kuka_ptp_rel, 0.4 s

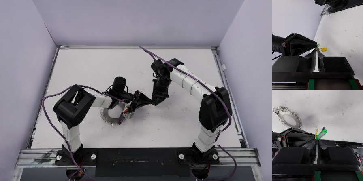R joints 31 103 88 -71 -11 41, 247 -92 136, -3 20 -98, -16 -97 -19, 3. L joints -36 110 49 38 74 85, 252 -66 124, -36 -93 -12, -38 26 -89, 3. Camera -172 9 946, 52 0 -86, -1 -100 0

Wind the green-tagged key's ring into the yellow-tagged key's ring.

R: PTP_REL {A1 -0.05, A2 -4.66, A3 -5.62, A4 5.46, A5 0.90, A6 1.48}
R: GRIP(0.0)
L: PTP_REL {A1 -0.22, A2 -1.04, A3 0.64, A4 -4.61, A5 -1.05, A6 -1.97}
L: GRIP(0.0)
